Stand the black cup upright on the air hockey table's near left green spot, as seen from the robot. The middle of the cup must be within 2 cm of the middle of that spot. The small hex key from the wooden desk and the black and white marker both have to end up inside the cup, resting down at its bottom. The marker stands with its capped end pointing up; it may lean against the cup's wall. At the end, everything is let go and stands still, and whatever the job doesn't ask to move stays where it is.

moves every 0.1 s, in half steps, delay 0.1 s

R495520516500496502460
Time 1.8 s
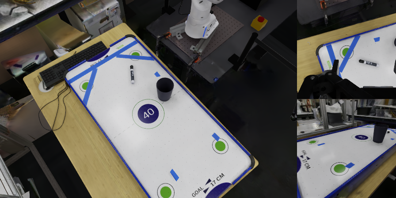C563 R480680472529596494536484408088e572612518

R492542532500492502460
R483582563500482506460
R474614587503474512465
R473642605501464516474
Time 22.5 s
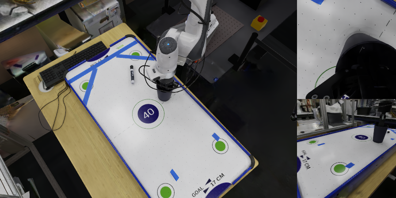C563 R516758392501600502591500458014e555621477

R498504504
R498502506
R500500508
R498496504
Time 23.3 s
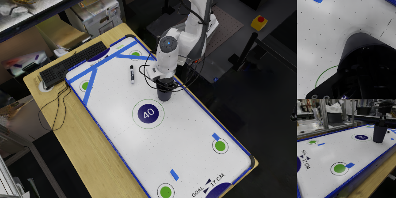C563 R516759393500600500591500458014e555621477

R500496500
R500496498
R500496498
hold
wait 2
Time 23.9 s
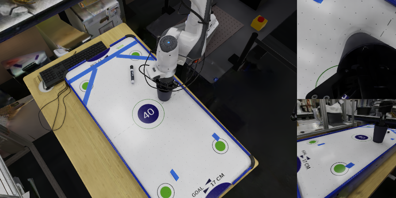C563 R516758393500600500591500458014e556620478

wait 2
R500478500
R500454500
R502428500502498500520
R502408504504498502520
R522412493506500508517
R539424482509500512508
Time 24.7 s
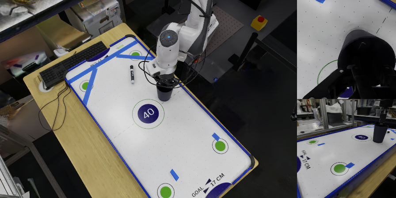C563 R516748392500600499591499458034e558618483

R555470471511500515500
R560510467511502515500
R539544476509504512500
R515566485508504510500
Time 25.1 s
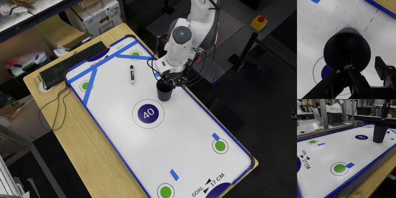C563 R524743389496600501592504460034e560617486

R494566490506506508500
R486562491504504506500
R487544489502504506466
R487528489500504506466
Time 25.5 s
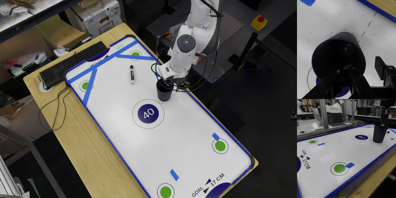C563 R526751389495600504591506460033e560618481

R487514489500504506469
R487508489500504506479
R487506489500504506488
R487504489500504506500
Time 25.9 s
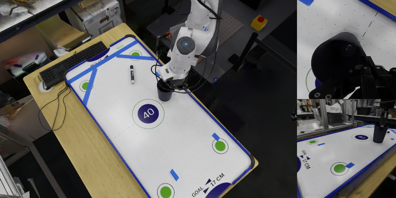C563 R526752389494600504591507460004e559619480

R494492496
R500480504
R500462506
R502446506
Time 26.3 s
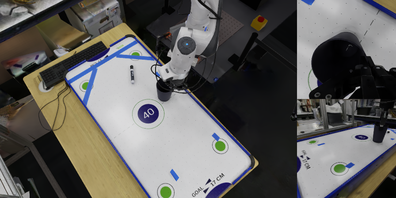C563 R525752389493600503591508459004e559619480

R502438508
R503436510
R505450510
R505468510
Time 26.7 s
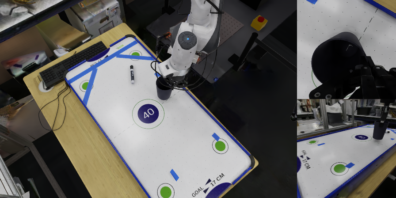C563 R525745388492600502591508458004e560617484

R506482510
R506490508
R506492508
R506492508
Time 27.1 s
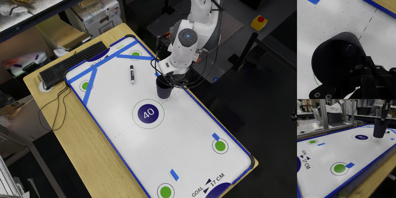C563 R525743389492600502590508458004e561617485

R504490506
R504492502
R502494500
hold
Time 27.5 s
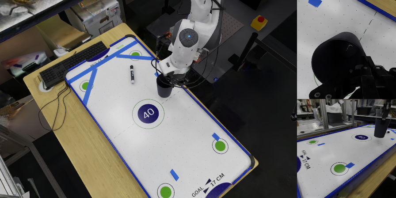C563 R525742389492600504591509459004e561616486

hold
hold
hold
R517498483500498500497
R536496464500494500497
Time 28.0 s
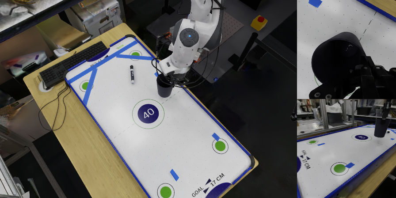C563 R526742389492600504590509458004e561616486

R571494430500488500497
R597496401500482500497
R614504378502474498497
R621512366504470498497
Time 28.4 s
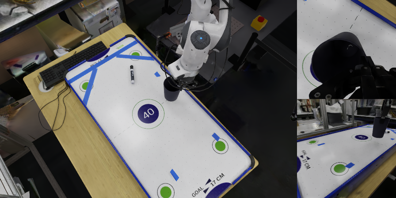C563 R536739381492600502593509464004e563617483

R621518358504466498497
R621524354504464500497
R619528352504462500497
R619532352504460498497
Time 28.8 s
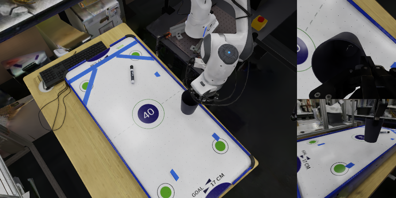C563 R559738361491600501598509482004e566624470

R615534354504462498497
R611538356504464498497
R599542367504470498497
R594546375504474498497
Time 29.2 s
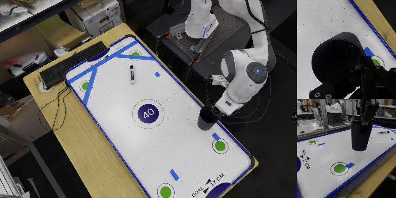C563 R577739343491600500600509498004e570634456

R580550388504482498497
R573554396504486498497
R554560415504490498497
R541568432502492498497
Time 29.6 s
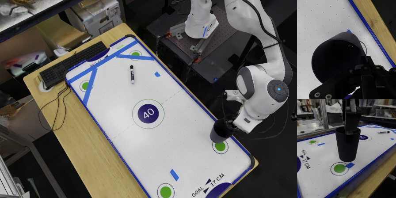C563 R590743330491600501600509504004e574645445

R522568453
R508564468
R501548480
R499534486
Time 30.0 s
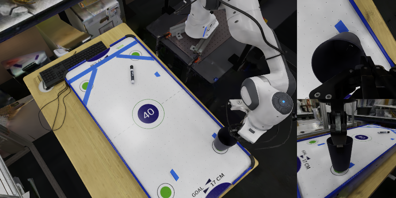C563 R592750325492600501600508505004e576653440

R499524488
R499522490
R500522492
R498524494
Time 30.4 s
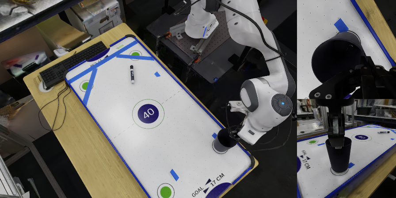C563 R592750325492600501600508504004e576654439

R498524496
R498516496
R500508494
R500502496
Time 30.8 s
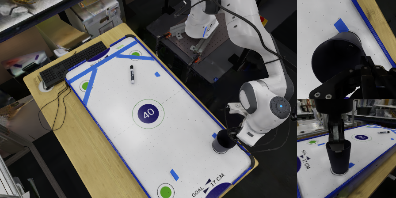C563 R592752324492600501599508506004e576656438

R500502498
hold
hold
hold
R502502500500502500527
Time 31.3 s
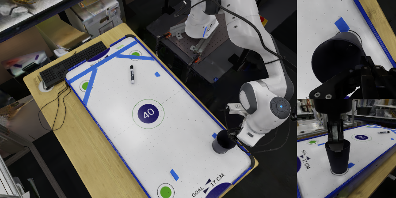C563 R592752324491600501599509507004e576656438

R502502500500502498527
R502500500500502498525
R504498500500502498515
R508470500500502498506
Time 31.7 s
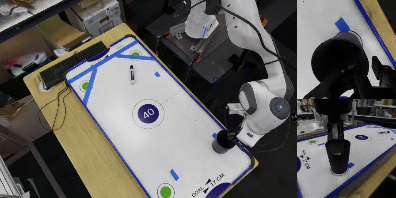C563 R592753324491600502599509507031e576656438

R508444500
R485422523500500500512
R460408550500500500512
R417424594496500500510
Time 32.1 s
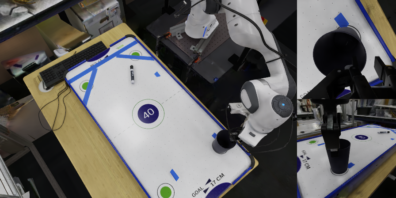C563 R592747322492600499600508506037e576654440

R383448632494500498500
R360474659488498497500
R351494684484498495500
R358520709484496495500
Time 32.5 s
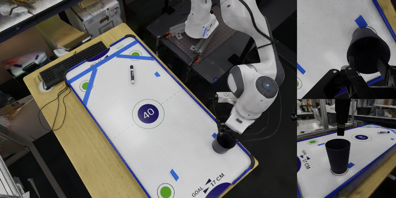C563 R573735327493599486600507504043e569638452

R370550735488496497500
R381576752490494497500
R387586754488494495500
R388572738482492495500
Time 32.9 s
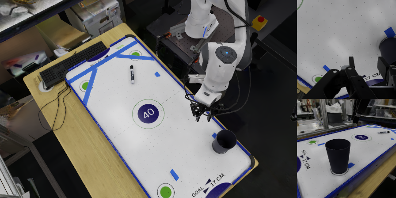C563 R550738349496597474600505504043e563624470

R388540706476494495500
R423506646480494499500
R440492617480494501500
R462486588484492501500
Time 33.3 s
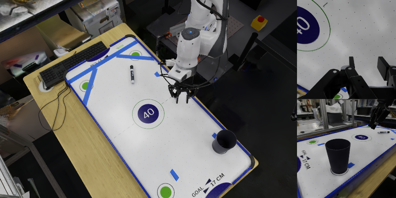C563 R532745372499593464600502503043e561618482

R460490580482492501500
R458494576484492501500
R444498581482492501500
R448498577484492501500
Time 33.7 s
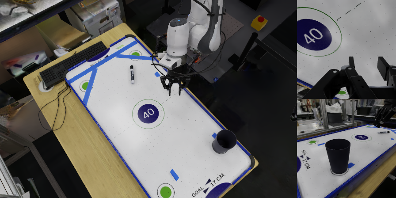C563 R525747381501590456600501504043e561616486

R434500583480492501500
R448496571482492501500
R432500584478490497500
R415502596472488495500
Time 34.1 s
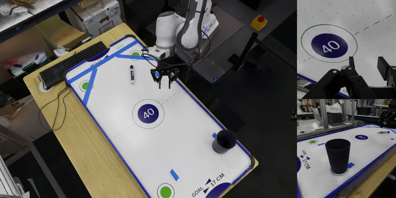C563 R512749392500586449600502504043e559616488

R398506611468488496500
R388508618466490496500
R388512618468490496500
R392520614470490498500
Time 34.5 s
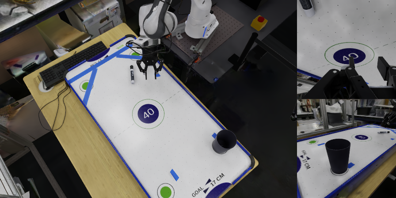C563 R496753408503579439600500506043e554616491

R401534601478490497500
R408546591484490497500
R423554570492490498500
R437560553496490498500
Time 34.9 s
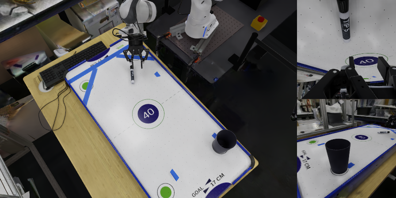C563 R476758428503571430600500505043e544619491

R461558530498488498500
R483552513500488498500
R498534498500490498500
R506516492498492498500
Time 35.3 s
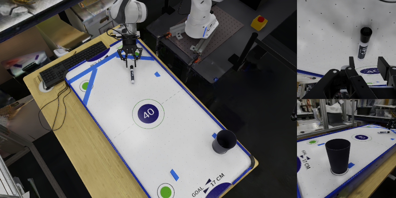C563 R470766433505572431600500507043e537623486

R507502488496492498500e488504507
R509494488496494498500
R509492490496494498500
R510492494496494500500
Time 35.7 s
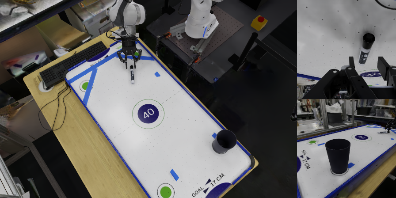C563 R470767432505572430600500507043e535624485

R512492495498494500500
R512494495
R508492498
R506492498
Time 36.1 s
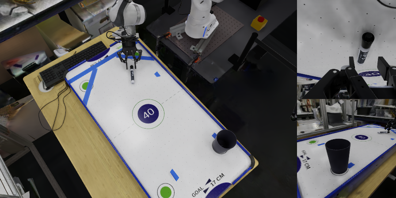C563 R471767432507571430600500510043e534624485

R502492500
R502492500
R502496502
R504498502
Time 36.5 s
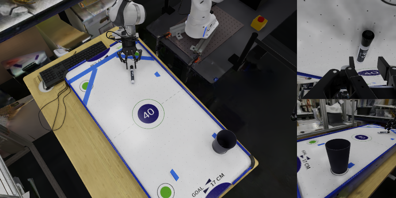C563 R471766431507571430599500510043e534624486

R506500502
R506502502
R504500502
hold
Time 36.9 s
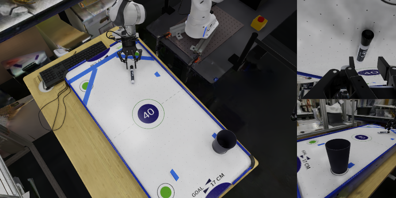C563 R471766432507571430599500510043e535624486

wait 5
R500514504
R500528506
R498538506
R496548504
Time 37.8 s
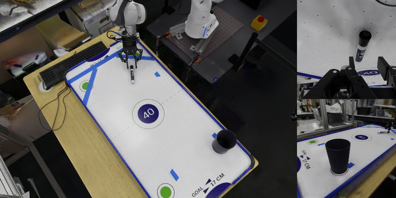C563 R472767432508571430599499510043e534624486

R492548500
R488548497
R484540495498500502494
R482534493496500504494
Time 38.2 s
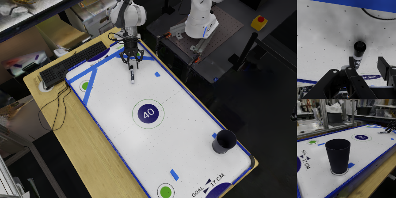C563 R474771433509572431599497510041e533626484

R480528491496500504487
R480526491496500506492
R482522493498500506465
R482520493498500504472
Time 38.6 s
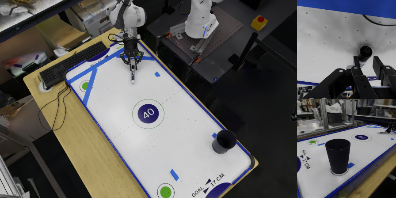C563 R474773433509571430599497510027e531627483

R482518493498500504475
R482516493498500504483
R484508493498500504483
R488502497500500504484
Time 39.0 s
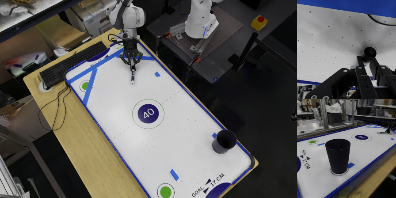C563 R472773432509571430599498511017e531627483

R494482500
R496464502
R498448502
R500434504
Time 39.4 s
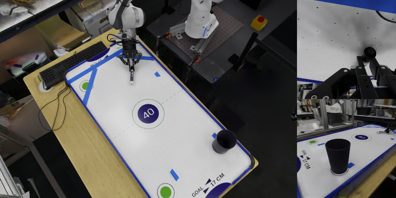C563 R471771431508570429599500511017e531627483

R504442508
R509456512
R513472515504502498490
R517484515506502496490
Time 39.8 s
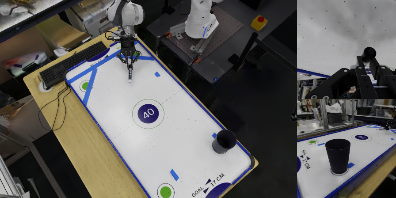C563 R469766430507569428599502511017e534625486

R517488515506502496490
R513488511506502498490
R508488506
R506490502
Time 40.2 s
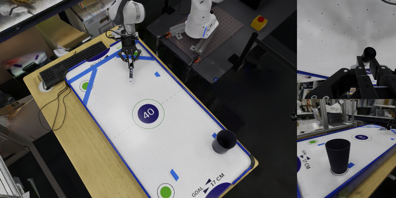C563 R471765432508570429599500510017e535624487

R504496498
hold
R498504500
R496506500
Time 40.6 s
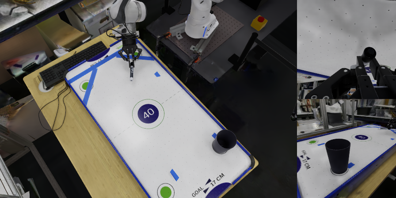C563 R472764432507571430599500510017e537622488

R496504500
R496504500
R496504500
R496504498
R498504498
R498504498
R502480494500498500490
R505456490502494500490
R530420464510482501490
R551386441516472503490
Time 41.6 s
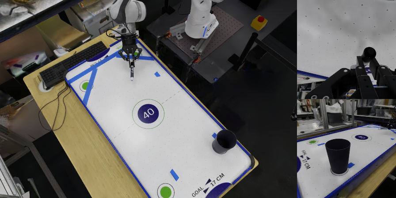C563 R473762432511573432599498514017e540621490

R578372412522460509490
R599372393527452513490
R612388386531442516490
R618406386535438520490
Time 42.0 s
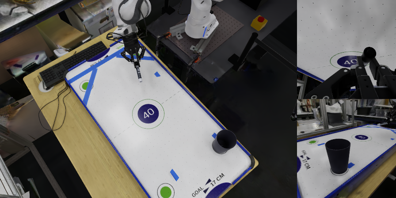C563 R485745418523582448592499539017e550616495

R615426390535434524490
R611438392535432528490
R609450394534428530490
R607454396534426530490
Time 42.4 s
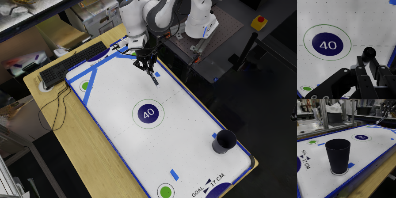C563 R502734400523594473572502569017e557615495

R601460399530428533490
R595468399530428533490
R593476397526428535490
R593480395524428537490
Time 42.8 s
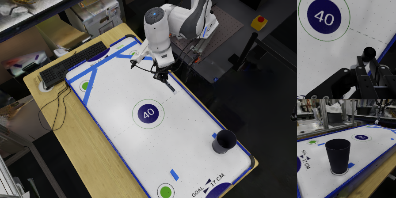C563 R519726384509599492540504592017e560615490

R597482389520428541490
R598484387516426543490
R602484381510428544490
R604486379506428544490
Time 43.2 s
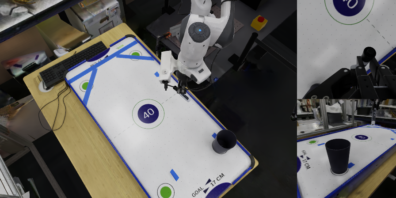C563 R535722367485599496501504600017e562618482

R606488376502432542490
R608490374500436540490
R610494370496442536490
R609500364494446532490
